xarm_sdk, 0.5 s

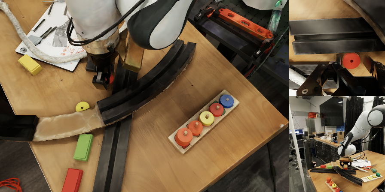R 596 -116 14, 0 0 -100, 82 58 -1, 49. Camera 778 199 596, -33 -31 -89, -70 71 1
arm.set_servo_cartesian([595.6, -115.9, 14.2, -179.7, 0.0, 125.1])
arm.set_gripper_position(498)

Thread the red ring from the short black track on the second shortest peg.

arm.set_servo_cartesian([595.9, -116.0, 14.5, -179.7, 0.0, 125.1])
arm.set_gripper_position(2)
